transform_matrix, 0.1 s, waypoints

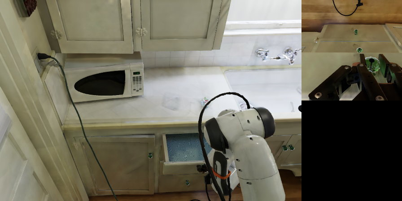R 416 -237 -143, 24 -14 -96, 54 84 0, 28. Camera 25 421 1064, 59 -42 -69, -58 -81 0
matrix: -0.811 0.535 0.236 0.416 0.516 0.845 -0.144 -0.237 -0.277 0.005 -0.961 -0.143; gripper: 0.028

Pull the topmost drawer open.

matrix: -0.810 0.536 0.240 0.418 0.514 0.844 -0.151 -0.241 -0.284 0.002 -0.959 -0.142; gripper: 0.051
